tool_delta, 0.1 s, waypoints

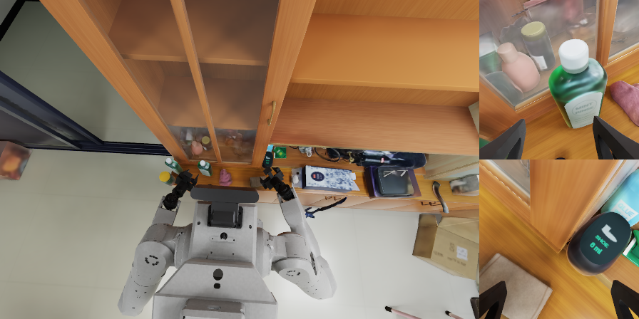R 169 1186 342, -35 65 67, 79 -18 59, 89. L -262 1117 322, 35 48 81, 86 18 -48, 58. Camera 1274, 0 94 34, 100 0 0

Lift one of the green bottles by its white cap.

R502471502540478456500 L519504487490515491502
